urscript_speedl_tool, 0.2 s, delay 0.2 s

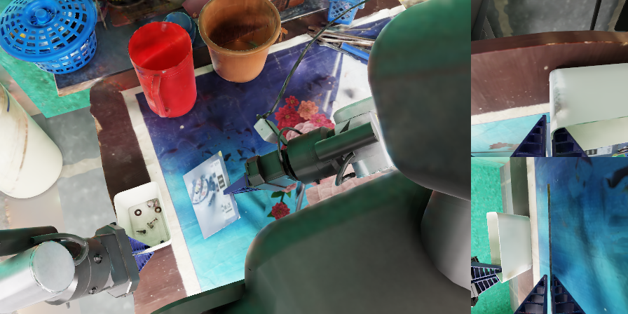R -14 788 277, -83 56 -7, 54 82 19, 6. L -167 797 158, 35 89 29, -36 -16 92, 7. Camera 842, 0 91 41, 100 0 0

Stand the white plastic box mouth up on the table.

speedl(in_tool([-0.002, 0.031, -0.002, 0.00, 0.00, 0.00]), a=5) # right
rq_move(216) # right
speedl(in_tool([-0.002, 0.001, -0.020, 0.00, 0.00, 0.00]), a=5) # left
rq_move(194) # left
